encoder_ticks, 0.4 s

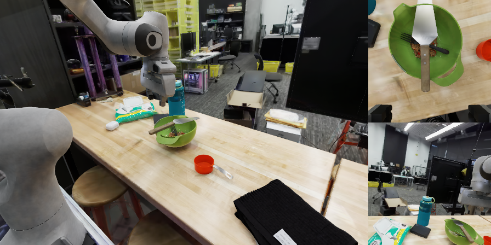R joints 45 -11 -41 -138 -6 123 71, 448 30 231, -11 3 -99, -30 -95 0, 77. Camera -32 -474 488, 70 55 -46, 60 -80 -4
2555,1920,1585,476,1978,3453,2853,77

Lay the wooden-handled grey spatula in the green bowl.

2555,1923,1583,481,1980,3450,2850,78
